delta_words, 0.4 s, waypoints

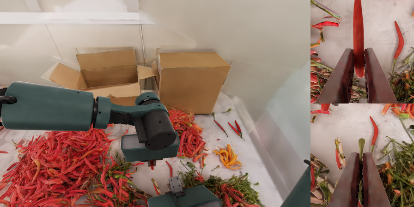R 44 491 129, -14 79 60, 98 1 22, 2. L -15 492 205, 0 100 -1, 99 0 10, 8. Base. Camera 559, -1 71 70, 100 1 0

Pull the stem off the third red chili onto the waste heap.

R right 89 up 10 near 23 tipnear 4 tipright 1 close 2 L left 101 up 6 away 18 tipaway 1 ccw 1 close 5 B500500500
